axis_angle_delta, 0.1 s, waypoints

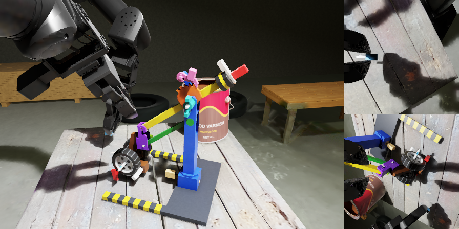R 428 -24 225, 42 44 -79, -23 90 38, 23. L 355 182 64, -23 11 -97, 49 87 -2, 13. Camera 424 -588 467, 16 90 -41, 99 -17 0

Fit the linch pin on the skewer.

right position: -4.3 -0.7 -0.2; rotation: 0.32 -0.13 0.94 8.9; gripper: 2.5
left position: 0.0 0.0 0.0; rotation: -0.41 0.53 0.74 0.4; gripper: 0.0
